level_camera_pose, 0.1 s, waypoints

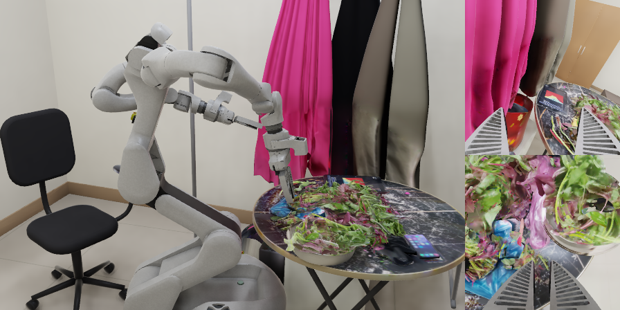R 199 726 1568, 24 97 -7, -31 0 -95, 26. L 109 623 2064, 94 34 0, 11 -32 -94, 118. Base. Camera 852, 0 34 94, 100 0 0
R550681642524597493469500405026 L527656766594534500511468406118 B500500500

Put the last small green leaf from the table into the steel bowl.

R546682648520598495469501405026
